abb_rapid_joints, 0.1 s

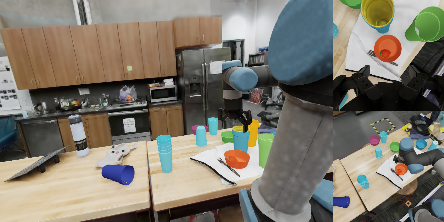R joints -200 -108 120 -106 -94 41, 388 -20 203, 5 -9 -99, -88 -47 0, 85. Camera -211 438 495, 94 -23 -24, -26 -96 -10
MoveAbsJ [-200.5,-107.8,119.9,-106.4,-94.0,41.2], vmax, fine, tool0;
g_MoveTo 84.9;

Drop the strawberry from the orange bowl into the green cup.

MoveAbsJ [-198.9,-103.2,127.5,-121.3,-96.1,54.5], vmax, fine, tool0;
